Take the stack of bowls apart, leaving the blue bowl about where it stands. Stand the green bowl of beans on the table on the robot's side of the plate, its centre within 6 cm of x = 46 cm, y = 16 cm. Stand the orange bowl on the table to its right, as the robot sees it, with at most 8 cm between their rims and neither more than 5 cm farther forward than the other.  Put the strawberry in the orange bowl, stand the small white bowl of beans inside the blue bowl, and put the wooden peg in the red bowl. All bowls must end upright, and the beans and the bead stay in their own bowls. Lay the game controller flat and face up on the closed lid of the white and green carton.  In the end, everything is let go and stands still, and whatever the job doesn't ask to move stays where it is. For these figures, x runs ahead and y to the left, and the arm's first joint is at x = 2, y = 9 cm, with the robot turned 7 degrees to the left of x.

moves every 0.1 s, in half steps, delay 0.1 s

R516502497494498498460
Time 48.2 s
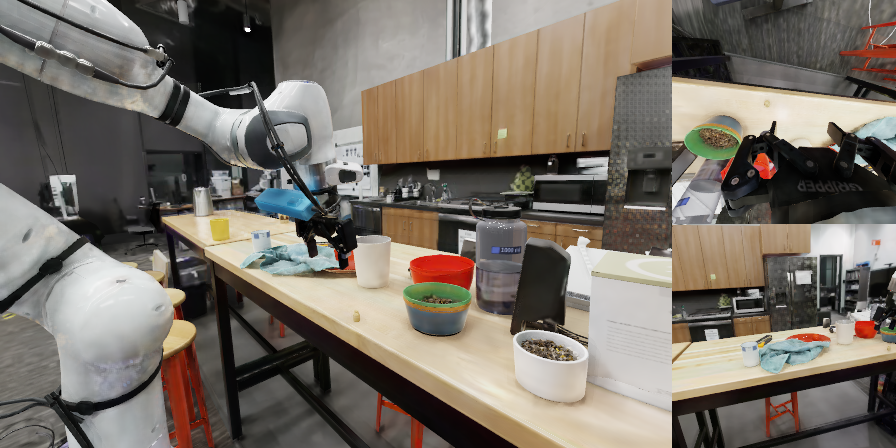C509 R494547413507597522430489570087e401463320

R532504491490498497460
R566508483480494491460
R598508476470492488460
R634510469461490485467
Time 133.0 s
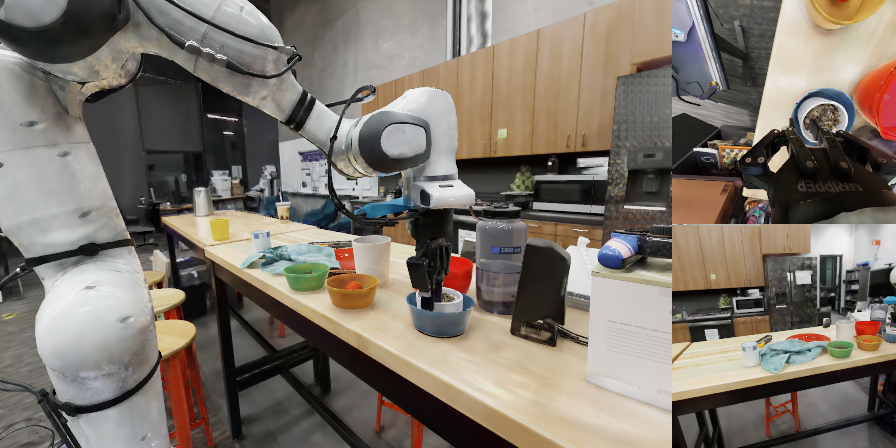C509 R538557384500600500562500579038e429455348

R452374487501500498540
R453386483499500497535
R464424482497500497525
R475458486496500499516
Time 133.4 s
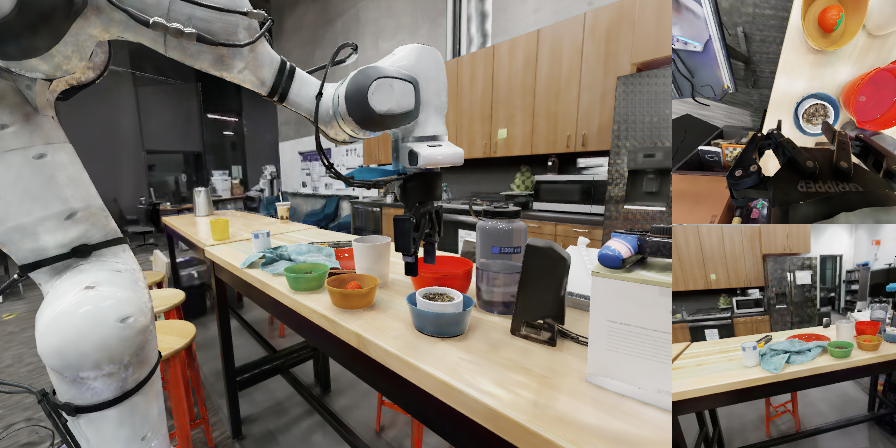C509 R533541384500600502561499579081e421455344

R487480488496500501506
R491492489
R493492489
R493492489
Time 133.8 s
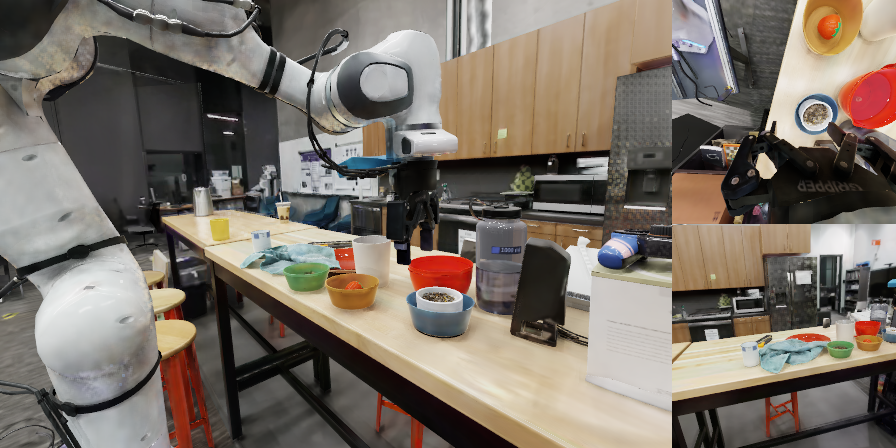C509 R532539384500600502561499579087e419455343

R494492492
R495490494
R497490497
R498492499
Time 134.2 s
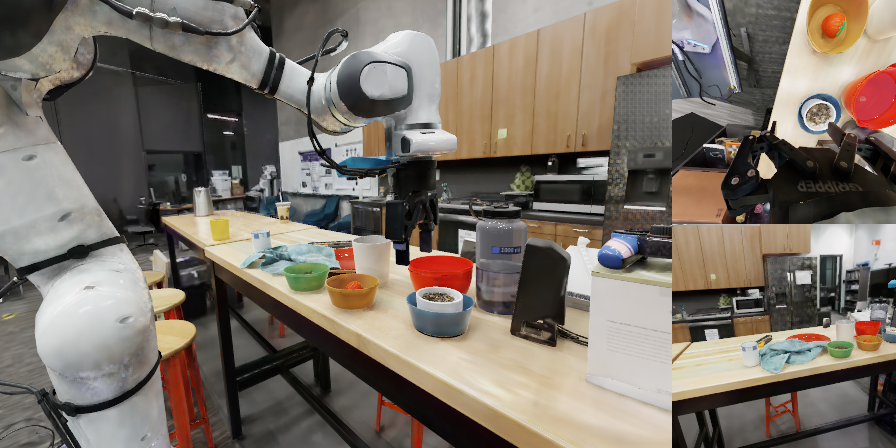C509 R531539383499600500561501579087e419455343

R500496500
hold
hold
hold
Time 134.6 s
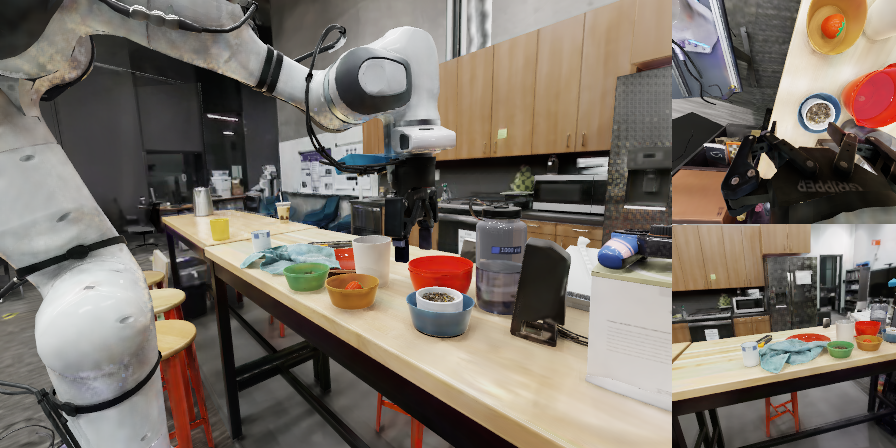C509 R531538383500600500562500579087e418455342

hold
hold
hold
hold
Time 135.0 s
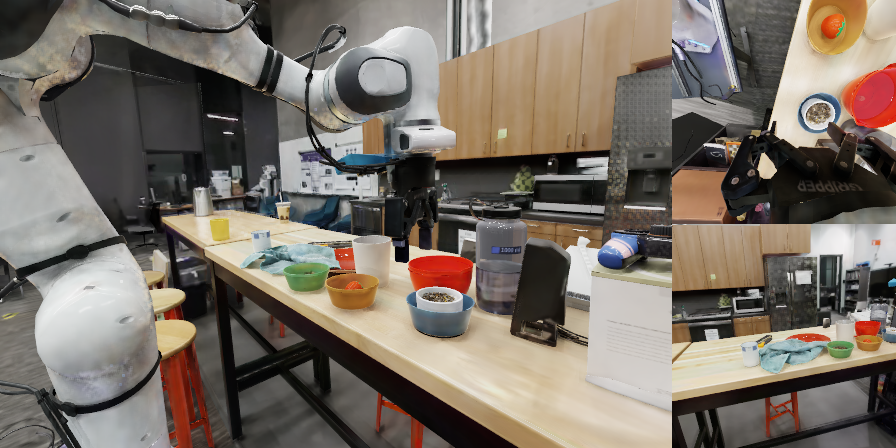C509 R531538383500600500562500579087e418455342

hold
hold
hold
hold
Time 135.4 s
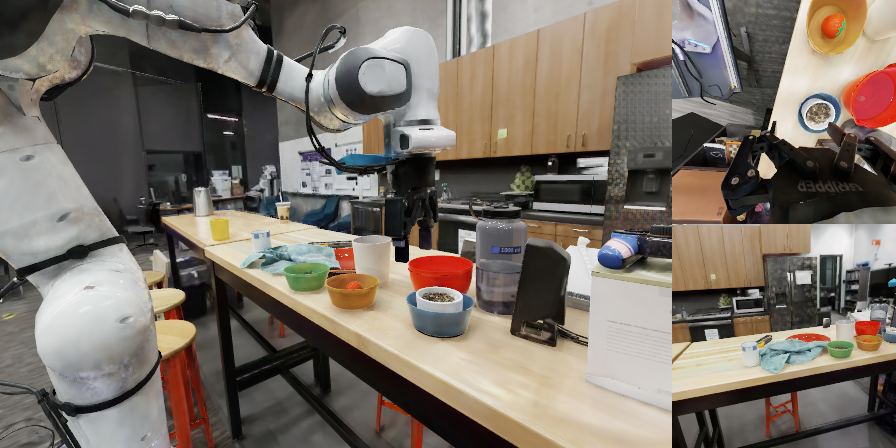C509 R531538383500600500562500579087e418455342

hold
hold
hold
hold
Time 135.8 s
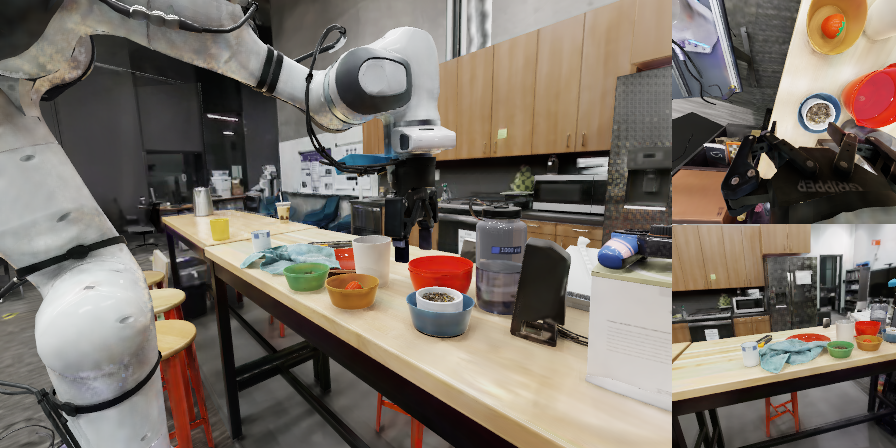C509 R531538383500600500562500579087e418455342

done
